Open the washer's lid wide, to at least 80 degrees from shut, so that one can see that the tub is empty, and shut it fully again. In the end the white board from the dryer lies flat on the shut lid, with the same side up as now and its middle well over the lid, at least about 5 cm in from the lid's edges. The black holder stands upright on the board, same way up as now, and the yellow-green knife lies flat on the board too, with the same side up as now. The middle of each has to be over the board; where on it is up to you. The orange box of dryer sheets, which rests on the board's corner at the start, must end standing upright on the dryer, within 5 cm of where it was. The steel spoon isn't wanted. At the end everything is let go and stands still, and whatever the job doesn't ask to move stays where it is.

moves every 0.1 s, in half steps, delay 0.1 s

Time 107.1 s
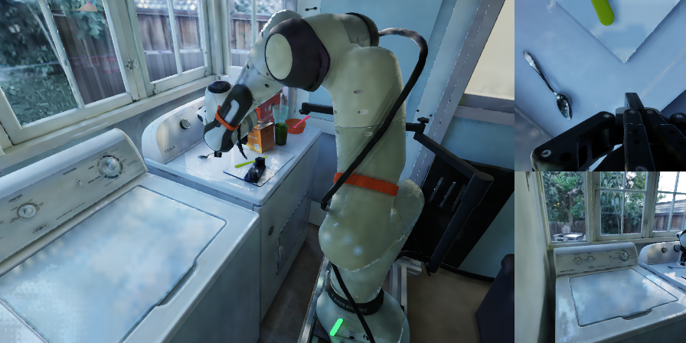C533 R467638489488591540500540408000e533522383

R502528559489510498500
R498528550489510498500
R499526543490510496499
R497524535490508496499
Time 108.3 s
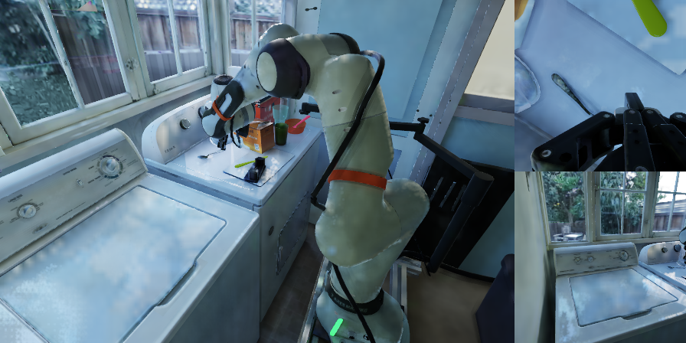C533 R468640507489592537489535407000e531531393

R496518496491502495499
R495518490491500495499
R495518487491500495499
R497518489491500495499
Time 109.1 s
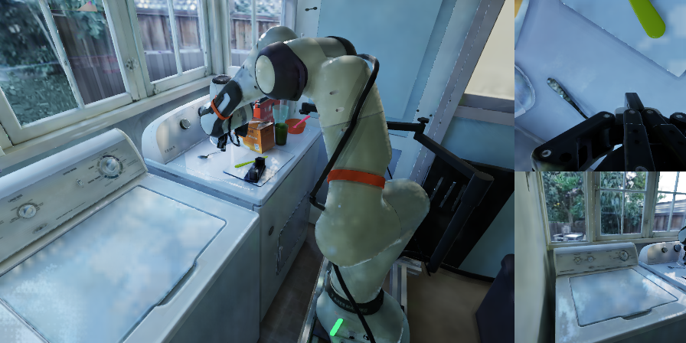C533 R468642507491594533489532406000e530532395

hold
hold
hold
hold
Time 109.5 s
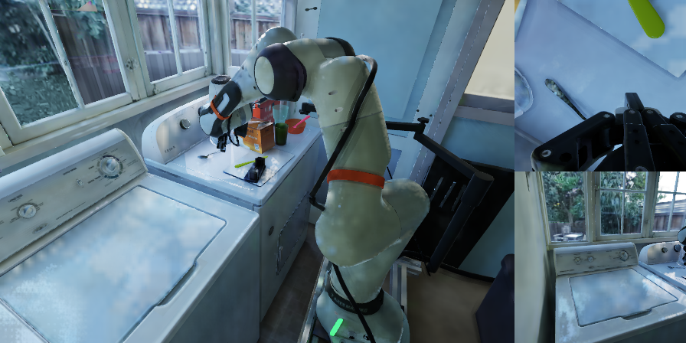C533 R468643507492594532489532406000e530533395

hold
hold
R504500498
R506506503
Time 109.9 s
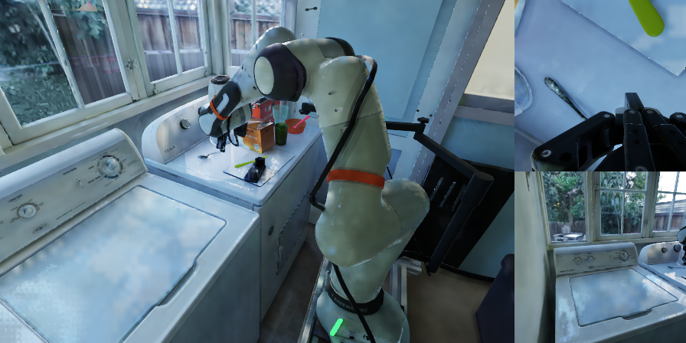C533 R468643506492594533489532406000e529533395

R506514503
R507532510
R508548515
R508562521
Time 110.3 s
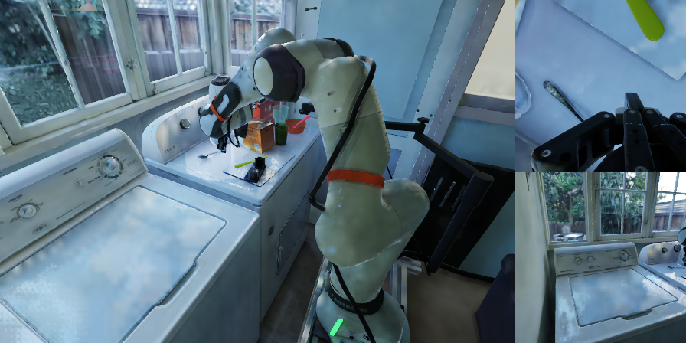C533 R469646506493595532489531405000e529534396

R504564525
R501556528504498504499
R498548528506498505499
R498538526506498505499
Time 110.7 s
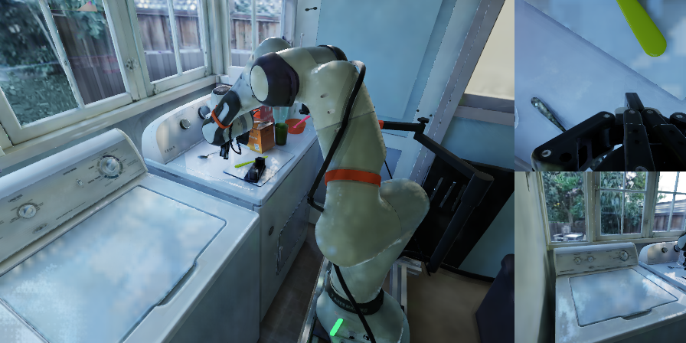C533 R471655508494595531489530405000e527538399

R498530523506498505499
R498526520506498505499
R496518519506498505499
R498516517503498506499
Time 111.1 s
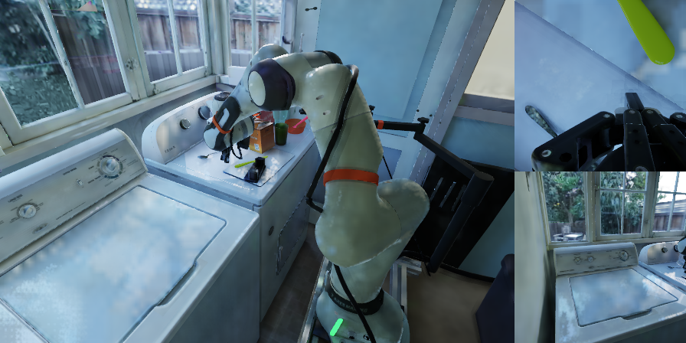C533 R471659509494595531489531405000e526540401

R499516516503498506499
R501516514503498506499
R499516513505498507499
R496514510505498507499
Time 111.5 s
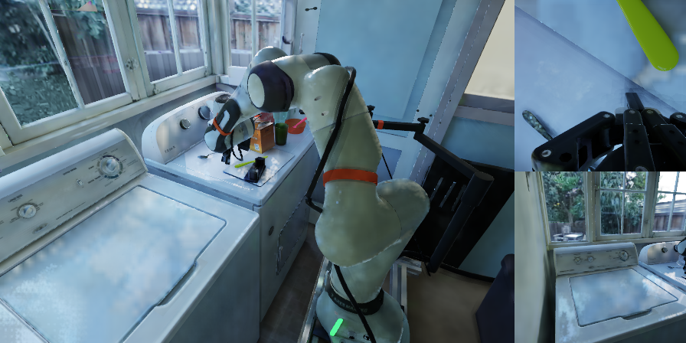C533 R472661510494595531489530405000e526542402

R496510510505498507499
R495506509503498506499
R495504509503498506499
R495504509503498506499
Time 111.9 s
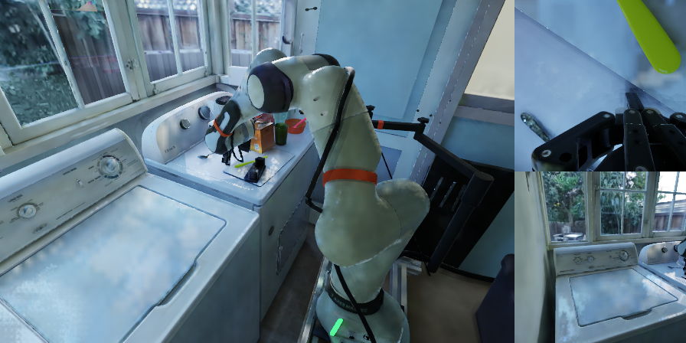C533 R472662510494595531490531405000e526542403

R495504509503498506499
R496504507503500506499
R497504503
R497504500
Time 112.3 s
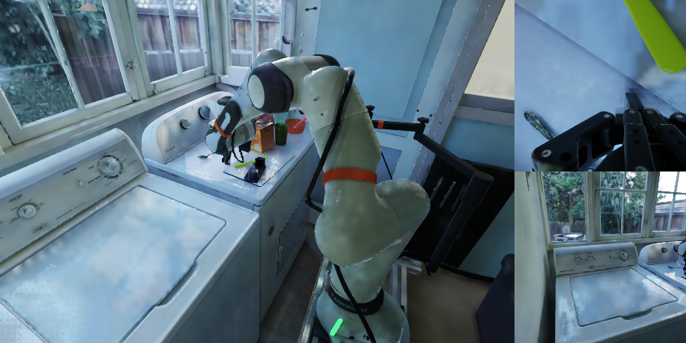C533 R471662511492594533489532406000e526542403

R500504497
R498504496
R500504494
R500504494
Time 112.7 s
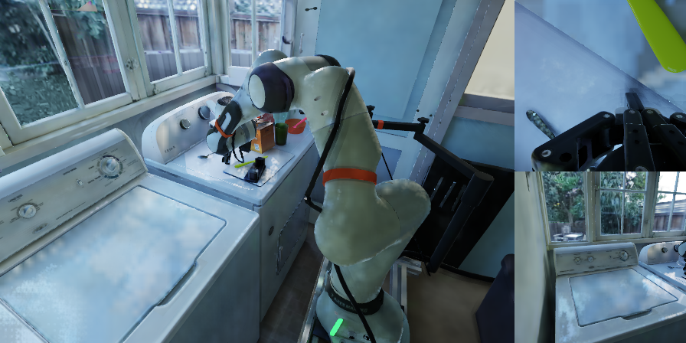C533 R471662511491594533489532406000e527543403

R500504494
R501504496
R500504494
R501504496
R503504494
R505504491
R511502488
R518502484
R523502481
R529502475
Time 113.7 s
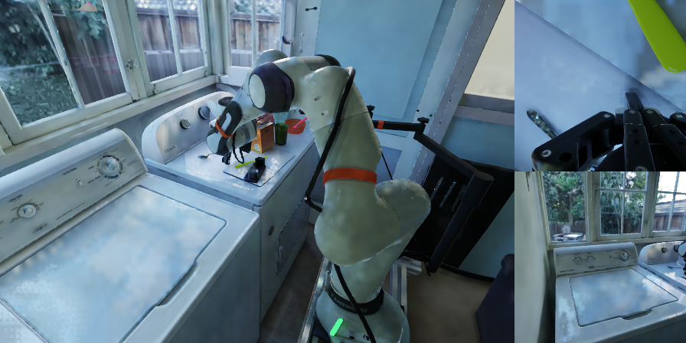C533 R471662511491594534489533406000e527542403

R534502472
R540502469496500496499
R543500466496500496499
R545500466494500495499
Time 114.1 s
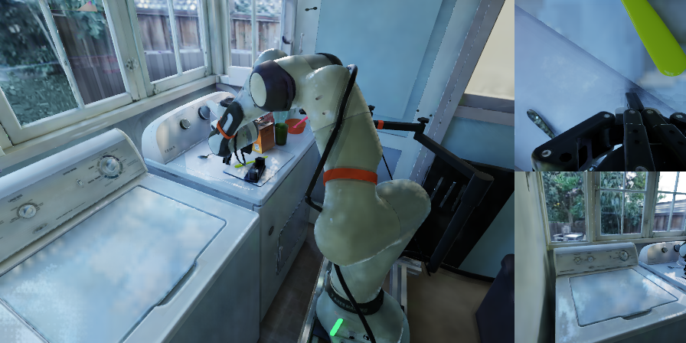C533 R472662510489593535489534407000e527541403

R547500464494500495499
R547500464494500495499
R548500466494500495499
R551500466494500495499
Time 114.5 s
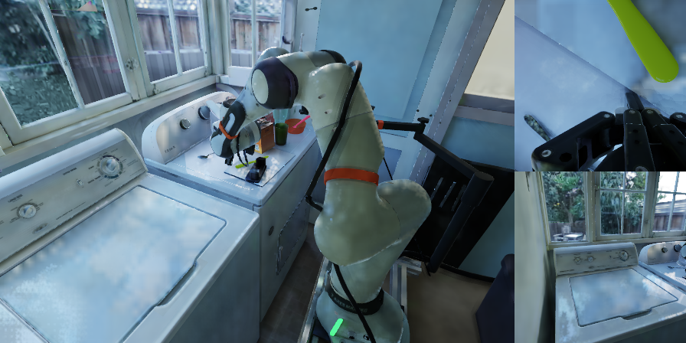C533 R475662508489593535489534407000e529539402

R551500466494502495499
R553500467496502496499
R553500467496502496499
R554500468494500495499
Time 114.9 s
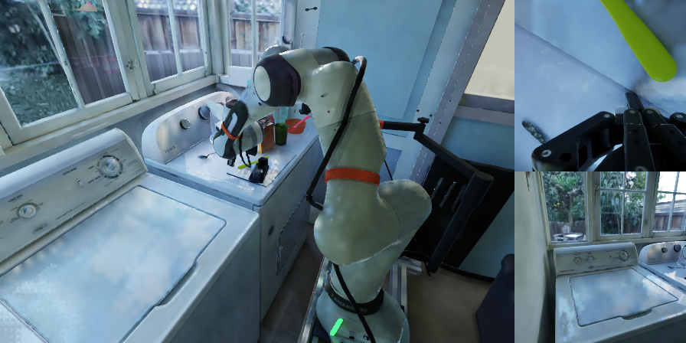C533 R477662506489593535489534407000e530538401

R555500467494500495499
R555500467494500495499
R555500467494502495499
R555500470495502493499
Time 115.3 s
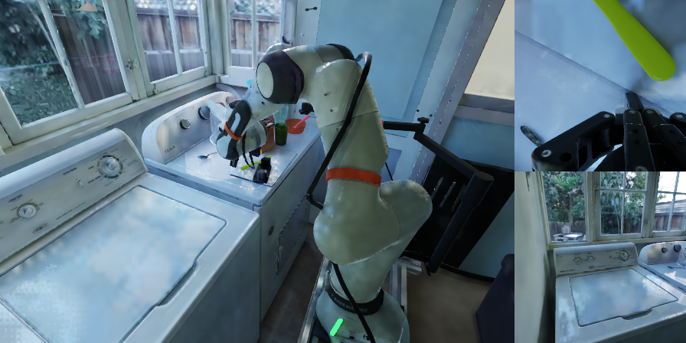C533 R480662505489593535489534407000e531536400

R555498470495502493499
R557498471495500493499
R558498472495500493499
R558498475495500493499
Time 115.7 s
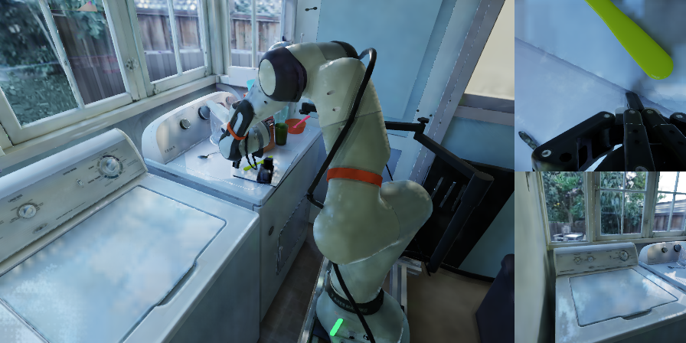C533 R483662503489593535489534406000e532535399

R553498478495502493499
R550498478497502494499
R550498478497502494499
R550498478497500494499
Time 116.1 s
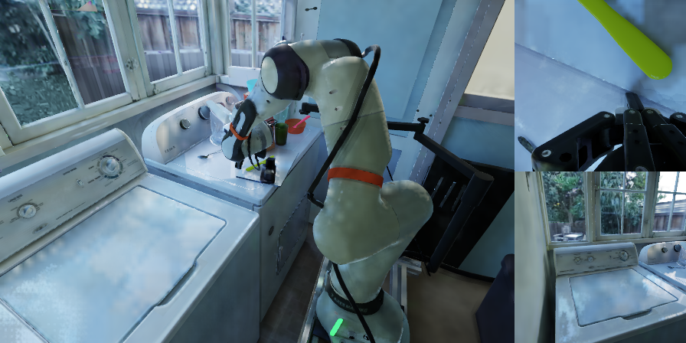C533 R485662502489593535489534407000e534533398

R552498480495500493499
R550498481495500493499
R545498484494502495499
R540498486494502495499
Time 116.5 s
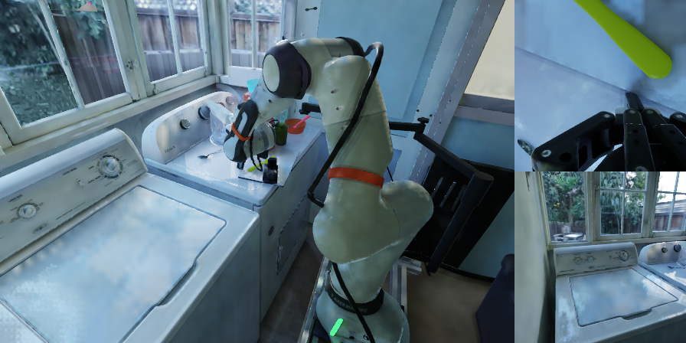C533 R487662501489593535489534407000e534533398

R538498486494502495499
R535498486495502493499
R535498486495502493499
R533498487495500493499
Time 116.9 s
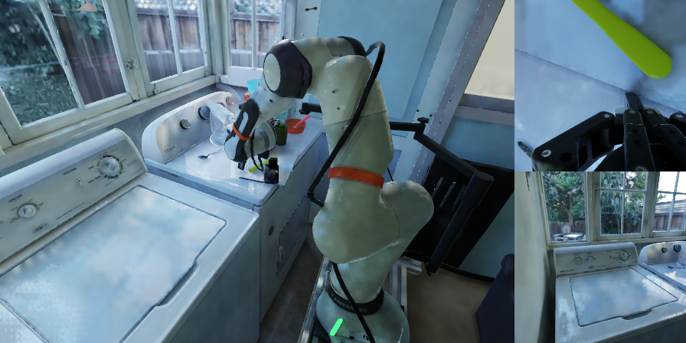C533 R488662500489593535489533406000e535532398

R526498489497500494499
R521498492
R517498494
R513498495
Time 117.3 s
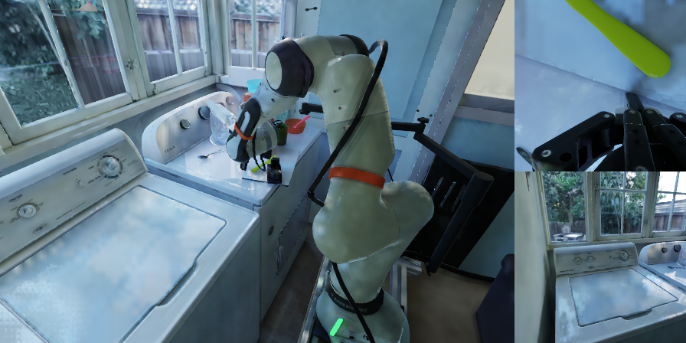C533 R491662499490594534489533406000e536531397

R510498498
R506498500
hold
hold
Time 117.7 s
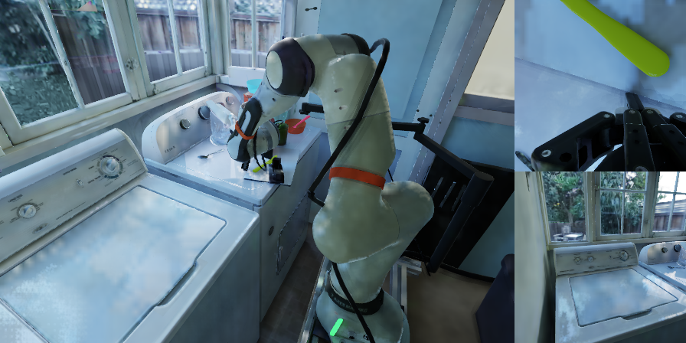C533 R492662499491594533489532406000e536531397

hold
hold
R497498503
R497498503
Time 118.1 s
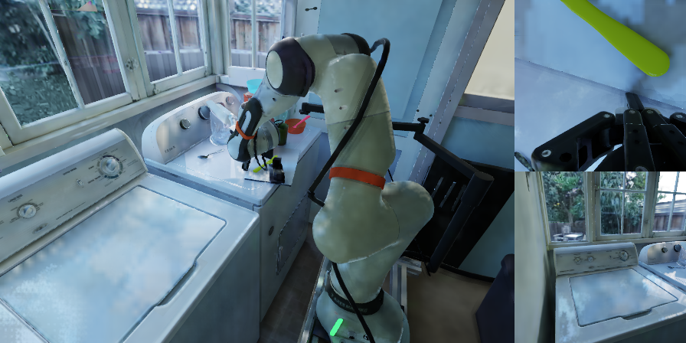C533 R492662498492594533490532406000e536531397

R497498503
R497498503
R497498503
R496484502500502497499
R494470503501502496499
R492438500504504487499
R486408501508506483499
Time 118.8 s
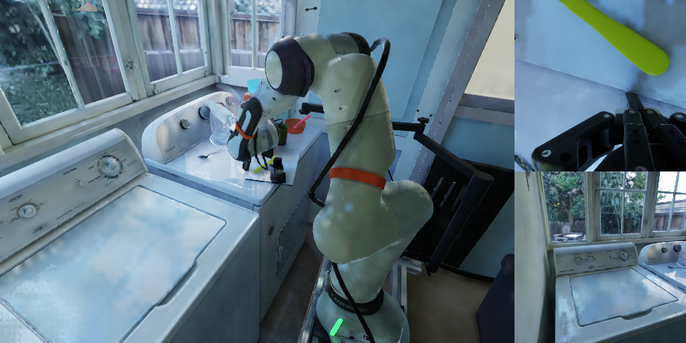C533 R494661498494594532491532406000e535530395

R492384482509506476514
R499374463512506473511
R511392444512506473517
R521414430510506474508
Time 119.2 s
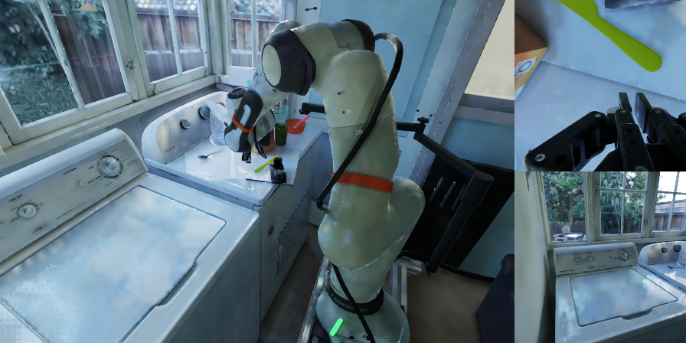C533 R497645495513592536494537407013e534524385

R528434420510506477507
R515456437507504487500
R515462437510502490505
R519462436512500490505
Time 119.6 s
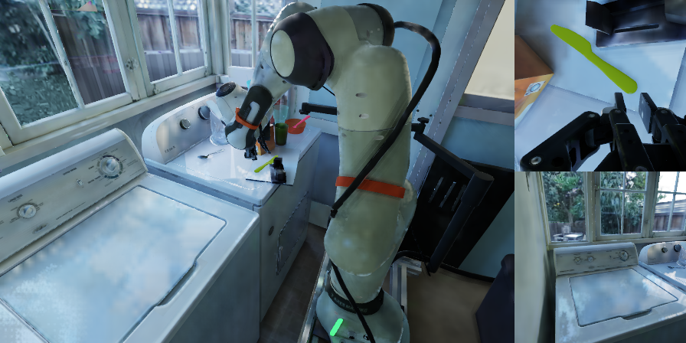C533 R504638486526589538496541409022e538518375

R523462431514500488500
R528464425521498495500
R534466422527494503500
R520474440523494508500
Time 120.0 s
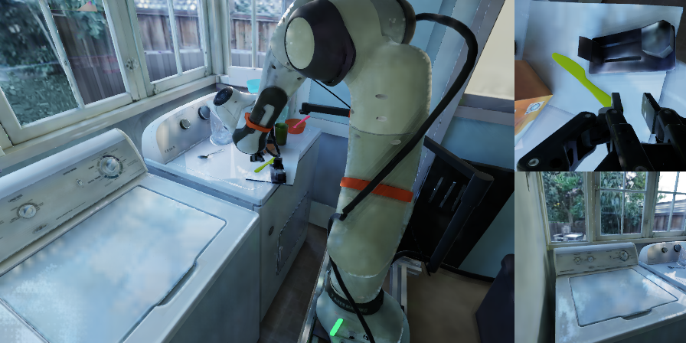C533 R511635479534583545500548412026e543514370

R523482440529490519508
R521488445535486527508
R522496444539482534511
R522500441534482534505
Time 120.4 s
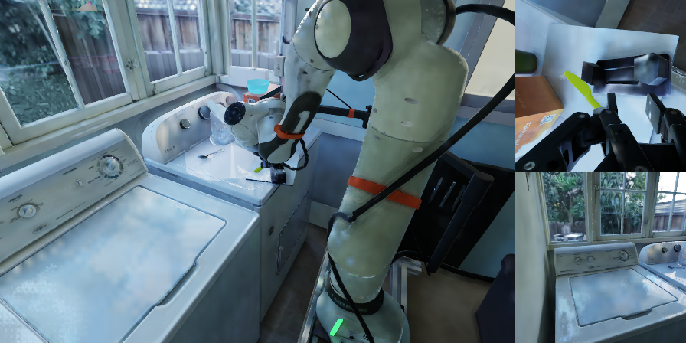C533 R521634472530572562502565424035e554511362

R515496446528484531500
R507492454522486529500
R499490463518488525500
R495490470514490521500
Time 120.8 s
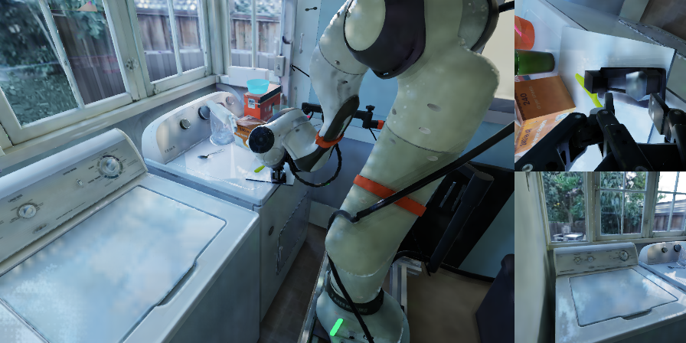C533 R527635466519564574499576435039e562510357

R493492475511490518500
R495490479510492515500
R494490483508494512500
R495490485507494510500
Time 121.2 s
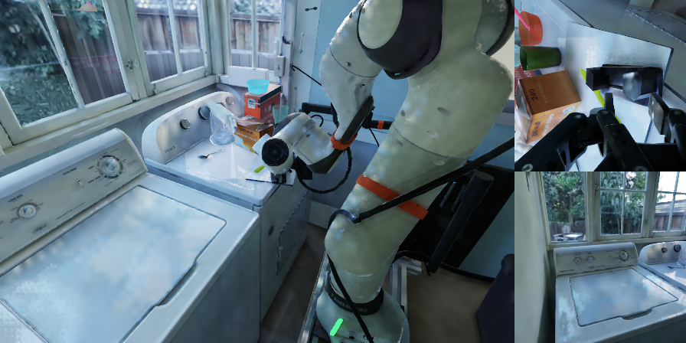C533 R528635464513561578497579439039e565509355

R498488487507494510500
R501490487507496510500
R498490490506496508500
R494488492505498507500
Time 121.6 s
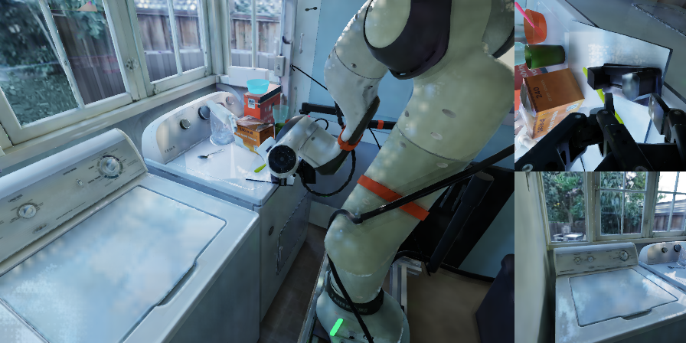C533 R530636462510558581496582442039e567509354

R491488495
R490488496
R490490496
R488490495
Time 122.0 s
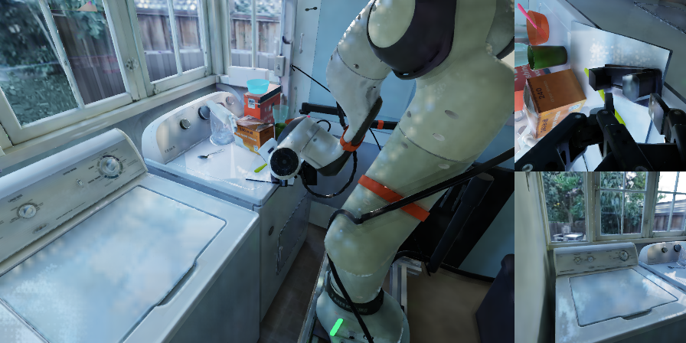C533 R530635462510557582495582443039e568509353

R490492496
R490494496
R493496496
R497500497
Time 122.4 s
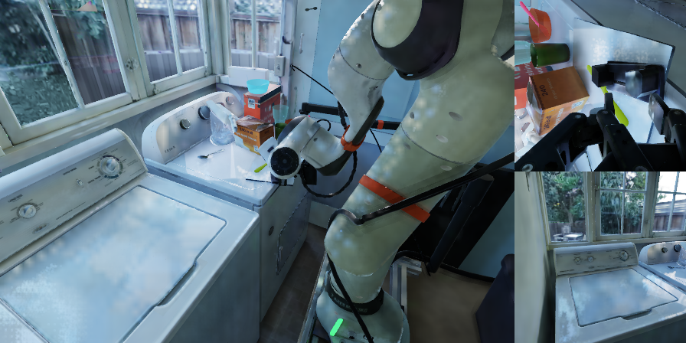C533 R529634462509556582494583444039e569509352

hold
R499504499
R499504499
hold
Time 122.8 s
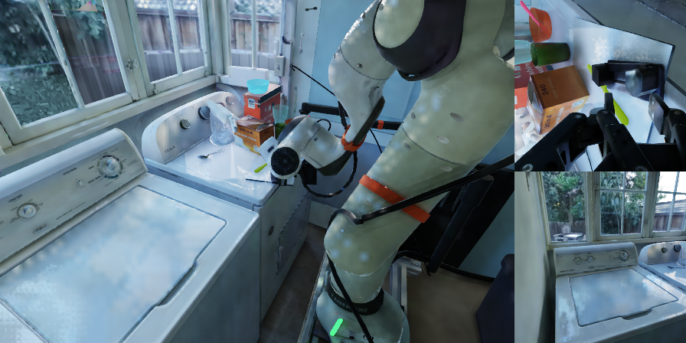C533 R529634461508556582494583444039e569509352

hold
hold
hold
R503508503504498498500
R507516504510498498500
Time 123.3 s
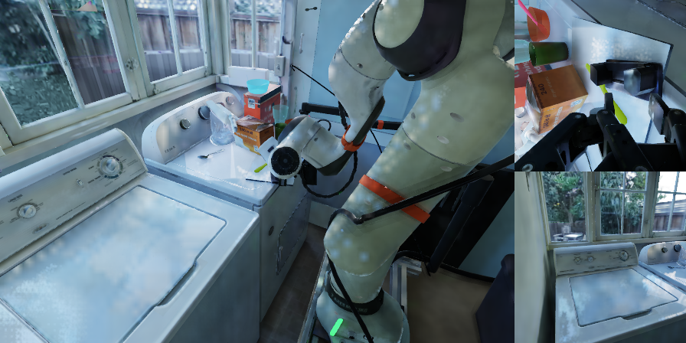C533 R529634461508557582494582444039e568509352

R519536504521498498500
R530554506534500496500
R536574506544500494500
R531586504551496495500
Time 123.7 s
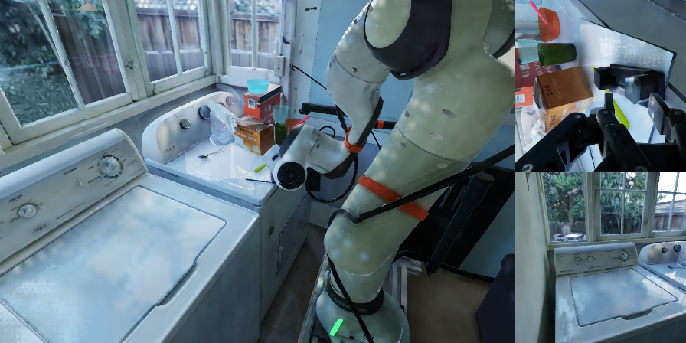C533 R532637462507548587495588452039e564510356

R524594506554494495500
R520598508555490494500
R510596515551490492500
R506596520548490493500
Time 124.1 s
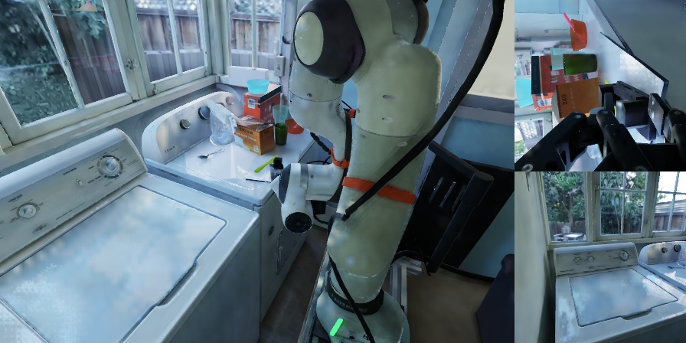C533 R540649461508521598496598480039e538519373

R498584534539492493500
R495572544534494493500
R492550555525496493484
R495530558518498495484
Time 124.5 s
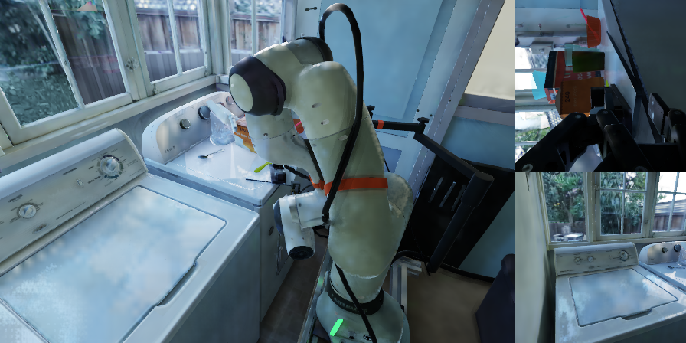C533 R540659464505507600498600493037e516535387

R496512548514498497487
R502498542511500497500
R506490538511500497500
R507490534508500497500
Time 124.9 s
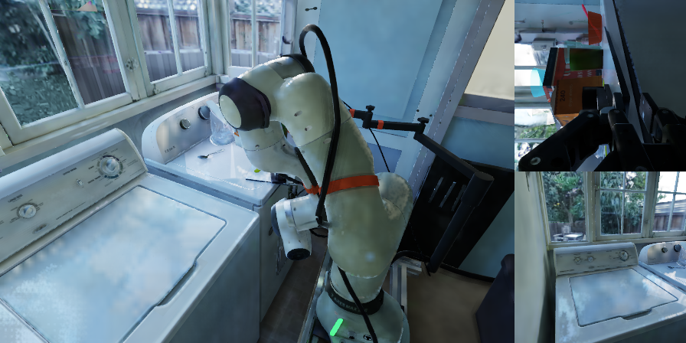C533 R539662471505503600499600497022e511543391

R505492532506500497500
R504496525506498497500
R504498525
R504500525
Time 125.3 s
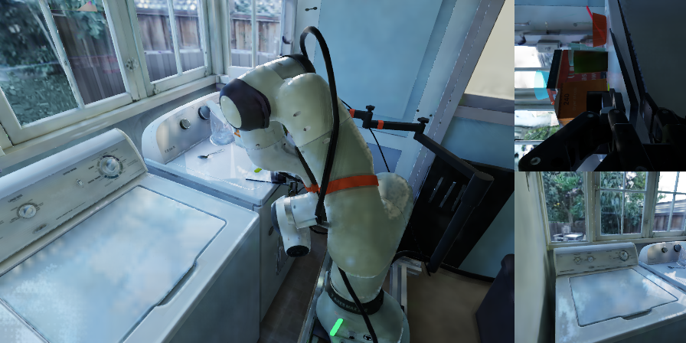C533 R540661473505501600498600499022e511543392

R502500524
R502502521
R502502518
R501504514501500496477
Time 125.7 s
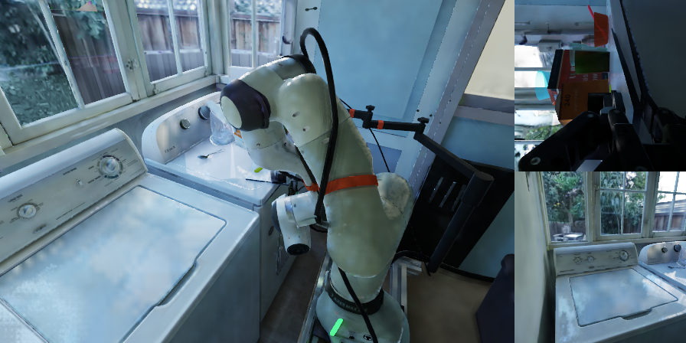C533 R540661475505501600498600500022e512544392

R502504513501500496477
R502504510501500496480
R502500510501498496491
R502498510503498497491
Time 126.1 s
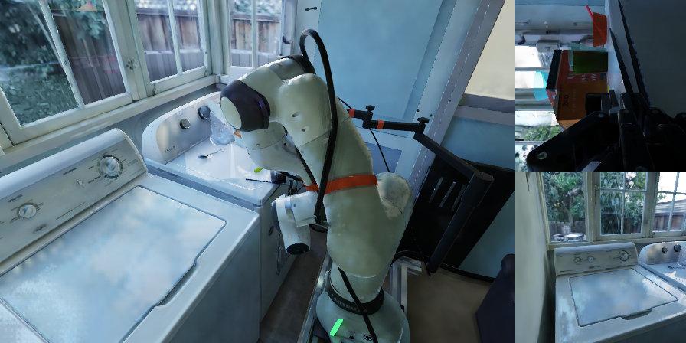C533 R540662475505501600498600499008e511544393

R502498510503500497491
R500498508
R499498507
R497498506
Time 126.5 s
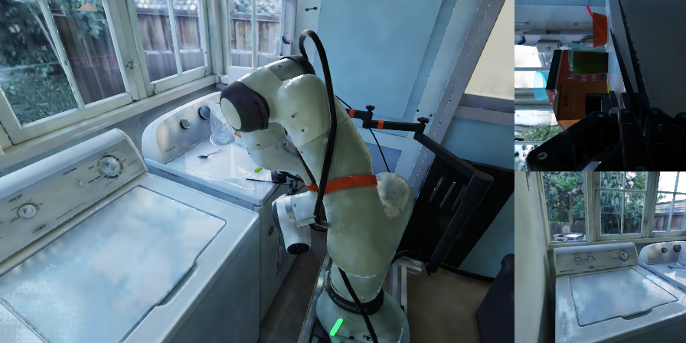C533 R540662476505501600499600499008e511545393

R497498503
R497498500
R497498500
R496498499
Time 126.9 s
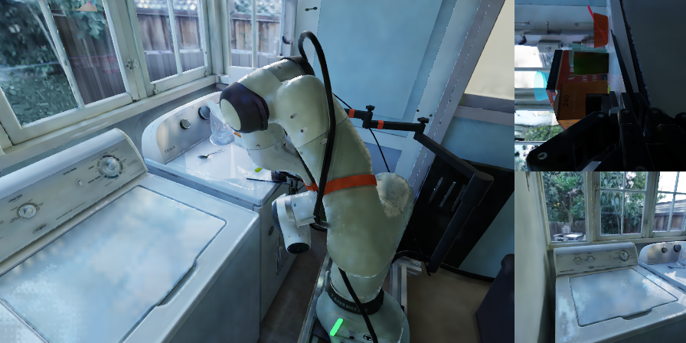C533 R540662477505500600500600500008e511545393

R496498499
R496498499
R496498499
R496498499
R497498497
R497498497
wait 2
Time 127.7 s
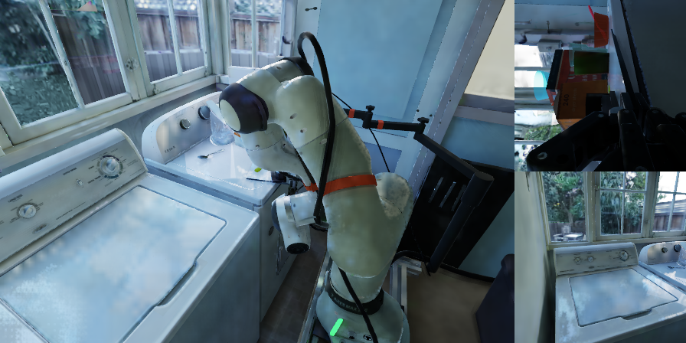C533 R540662477505500600500600500008e511545393

hold
R499492499499498499491
R500488500
R501474499493498496491
R501462499488500495491
R503448494484500494491
R504436490481502494491
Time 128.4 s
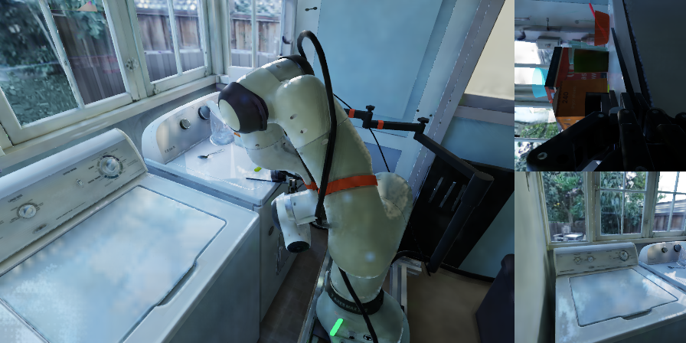C533 R540660477504501600503600498008e511543391

R509436476483504495491
R514440461483508498491
R522452441489510500491
R530464424490514502491
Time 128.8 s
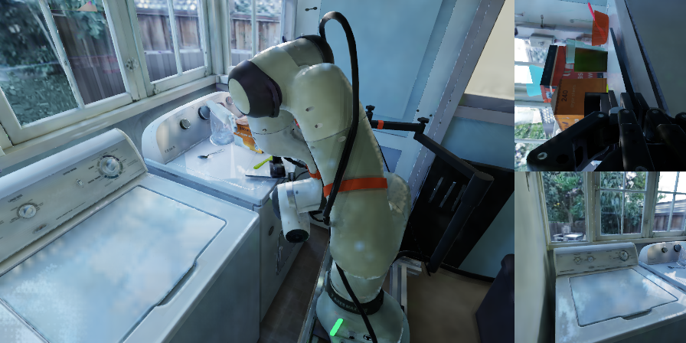C533 R539654476506508599508599491008e518533385

R536474414494516503491
R538480409494518503491
R533480408496518504491
R532476410497518503491
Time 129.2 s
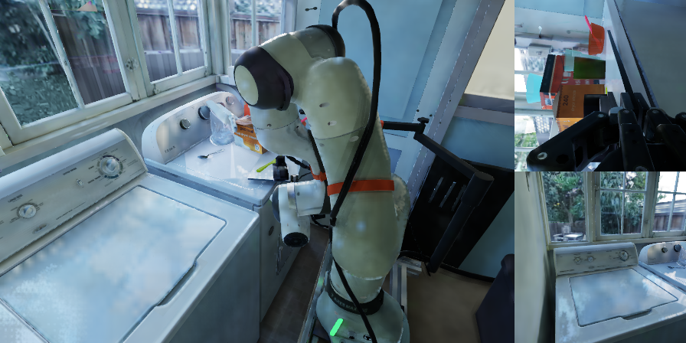C533 R542653466513511599508599488009e520528380

R522470409500514503491e526460448
R513466406500512503491e526460445
R491462404504506504491
R470456406507502507491
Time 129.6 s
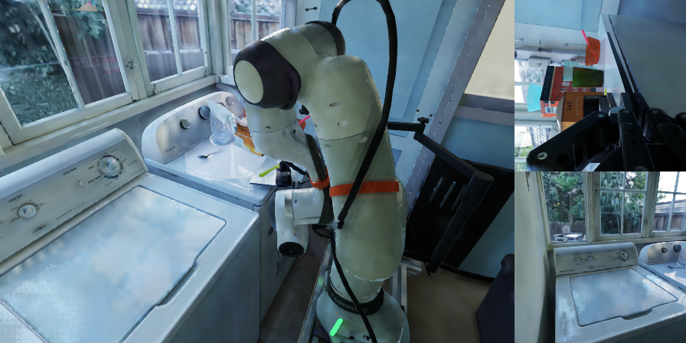C533 R543652454519512597507599487008e519526374

R469456430509498505491
R460452441512494508491
R456448448514492508491
R453446448516492509491
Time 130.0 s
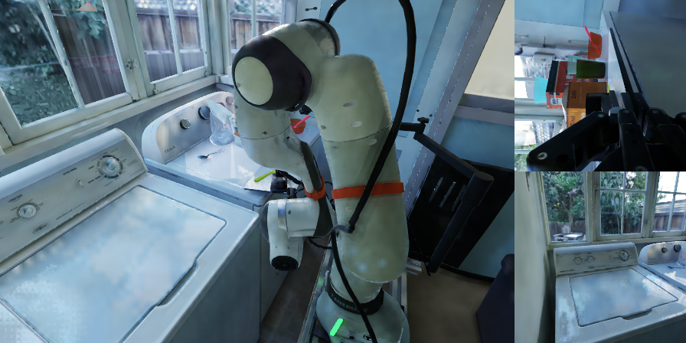C533 R536650444517510598506599489009e518524368

R466452460514494508491
R470454467513494509491
R476450475516496509491
R479446478516496509491
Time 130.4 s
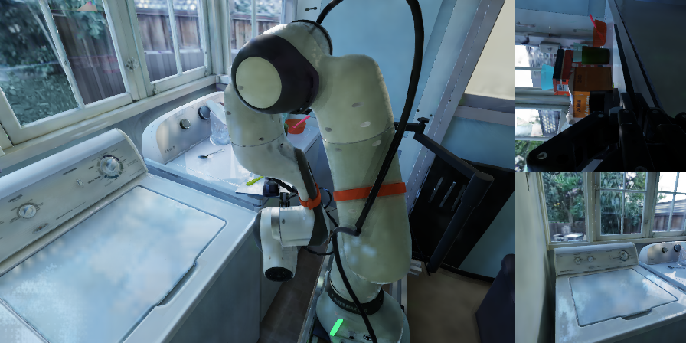C533 R529649439513509599506599491009e517524364

R481444482517496511491
R483446487517496511491
R488446492516498512491
R493448493515500511491
